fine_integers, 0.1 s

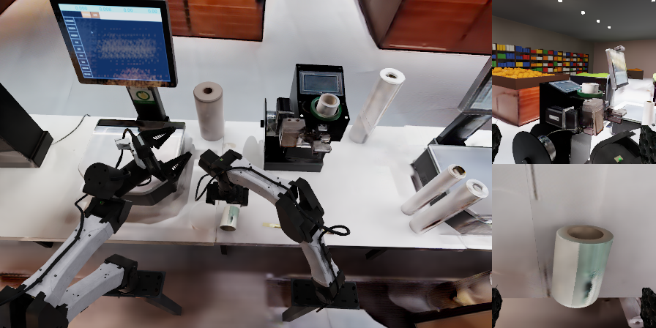R 266 18 116, 0 2 -100, -1 -100 -2, 93. L 263 131 454, 55 -78 30, -82 -58 1, 94. Camera -153 -41 1000, 55 0 -83, 5 -100 3
26571,1824,11558,-31200,115,42,9266,26252,13131,45384,13518,-6910,18315,9358

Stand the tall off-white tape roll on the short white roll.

26211,1090,10518,-31501,661,1115,9396,26254,13133,45391,13519,-6906,18318,9400
